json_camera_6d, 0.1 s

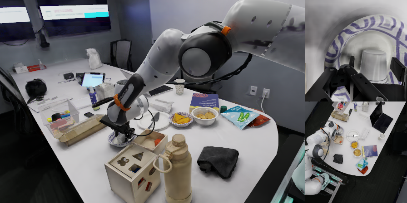R -168 198 946, -13 83 54, -86 -36 35, 64. Camera 592, -9 -90 -43
{"arm": {"position": [-0.168, 0.198, 0.946], "rotation": [-0.488, 0.424, -0.763, -0.863, -0.365, 0.349], "gripper": 0.064}}

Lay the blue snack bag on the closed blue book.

{"arm": {"position": [-0.161, 0.163, 0.921], "rotation": [-0.489, 0.427, -0.761, -0.863, -0.363, 0.351], "gripper": 0.064}}
